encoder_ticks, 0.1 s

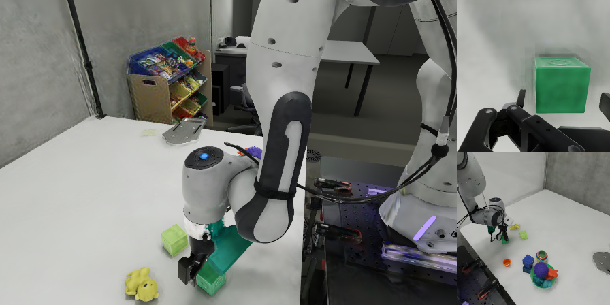R joints 19 41 2 -129 -8 172 55, 478 195 42, 4 1 -100, 43 90 3, 87. Camera 326 550 640, 21 -81 -54, -97 -26 0
2270,2512,2066,580,1958,4001,2669,87

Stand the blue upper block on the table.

2220,2358,2078,478,1999,3931,2696,87
